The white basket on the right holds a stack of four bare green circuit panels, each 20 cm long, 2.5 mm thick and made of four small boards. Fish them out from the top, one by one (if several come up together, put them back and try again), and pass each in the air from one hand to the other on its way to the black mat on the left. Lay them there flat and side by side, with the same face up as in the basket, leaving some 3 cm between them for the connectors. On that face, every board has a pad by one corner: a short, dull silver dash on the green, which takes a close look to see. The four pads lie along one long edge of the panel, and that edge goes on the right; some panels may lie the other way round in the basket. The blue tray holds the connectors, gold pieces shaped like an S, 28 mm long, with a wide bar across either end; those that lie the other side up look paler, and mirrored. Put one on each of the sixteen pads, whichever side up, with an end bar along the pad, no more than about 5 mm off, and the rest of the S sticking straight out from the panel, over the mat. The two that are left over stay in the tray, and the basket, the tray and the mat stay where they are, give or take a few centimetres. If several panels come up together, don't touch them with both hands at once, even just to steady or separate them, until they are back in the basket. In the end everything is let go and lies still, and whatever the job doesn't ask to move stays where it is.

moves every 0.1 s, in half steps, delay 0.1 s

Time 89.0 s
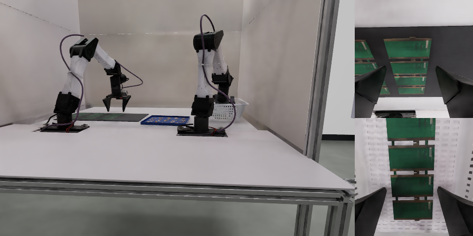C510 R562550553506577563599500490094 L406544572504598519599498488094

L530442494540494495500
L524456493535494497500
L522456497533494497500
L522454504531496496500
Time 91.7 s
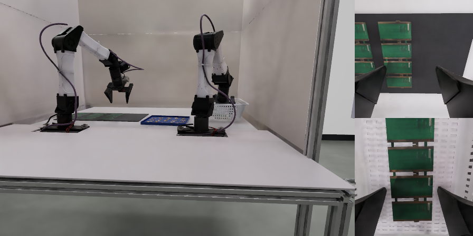C510 R562550553507576565599500490094 L413531564506587549599499489094

R500500500497500501495
R500500500499500502490
R500500500499500502495
R499500502499498502490
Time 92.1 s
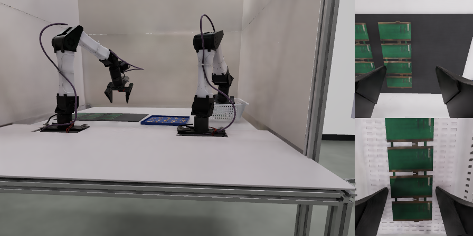C510 R562550553507576564599500489085 L413531564506587549599499489094

R499500502500498500490 L501504498
R499500502498498499495 L501504498
R499500502498498499490
R499500502498498499495
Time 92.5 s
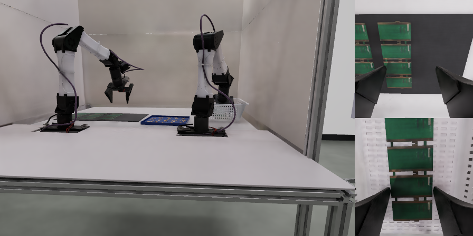C510 R562550553507576564599500489079 L413531564506587549599500489094

R499500502500498500495
R499488502500498500495
R499476502500498500505
R499452502
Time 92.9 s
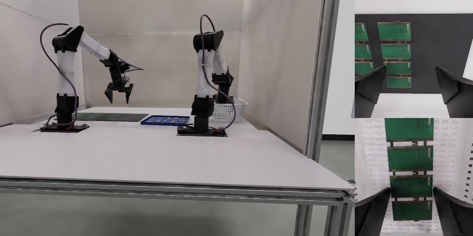C510 R562550553506577564599501489079 L413531564506587548599500489094

R501430504
R503420510506500494500
R507418515512500491500
R511436517512500491500
